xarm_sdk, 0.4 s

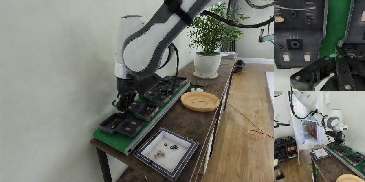R 725 101 67, 19 5 -98, -7 100 3, 3. Camera 380 463 390, 55 -73 -42, -82 -57 -7
arm.set_servo_cartesian([724.9, 100.8, 66.7, 178.0, 10.9, -176.3])
arm.set_gripper_position(30)

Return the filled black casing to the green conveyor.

arm.set_servo_cartesian([731.0, 96.6, 65.7, 179.8, 11.0, -177.0])
arm.set_gripper_position(0)
